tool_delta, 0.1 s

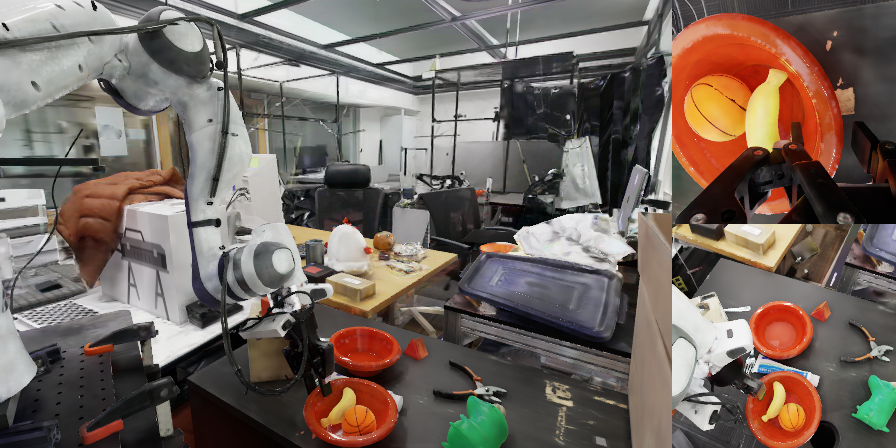R -44 473 634, 28 92 -27, -68 38 62, 41. Camera 525, 0 21 98, 100 2 0

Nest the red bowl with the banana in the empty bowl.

R496503502499500501496
